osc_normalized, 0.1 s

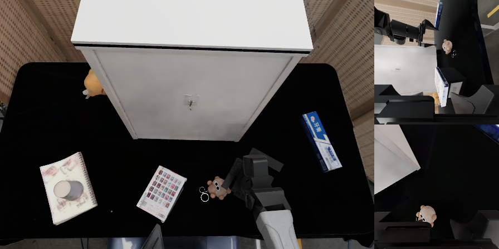R 353 -170 98, 38 -1 -93, -34 -93 -13, 74. L 199 64 134, 91 -37 -21, -21 3 -98, 74. Camera 239 -1 906, 36 2 -93, 13 -99 3

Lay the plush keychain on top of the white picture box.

[-0.001, 0.013, -0.006, 0.008, -0.007, -0.033, -1.00, 0.012, 0.075, 0.053, -0.037, 0.026, 0.011, -0.99]
